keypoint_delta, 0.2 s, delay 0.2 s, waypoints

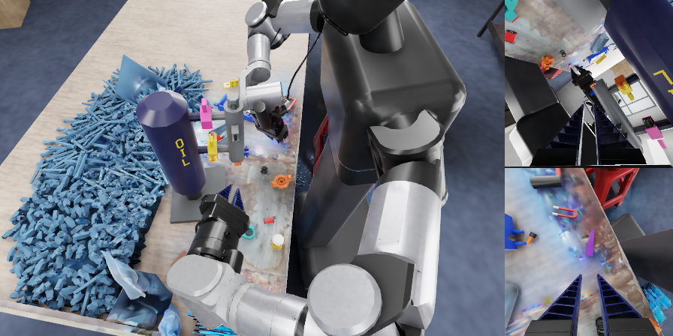R 90 835 652, 25 93 27, 82 -6 -57, 28. L -46 629 331, 12 44 89, -78 -51 36, 19. Camera 887, 0 85 53, 100 0 0

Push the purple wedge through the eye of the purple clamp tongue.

R501502499504494515509495507 L500500500504502498497497502
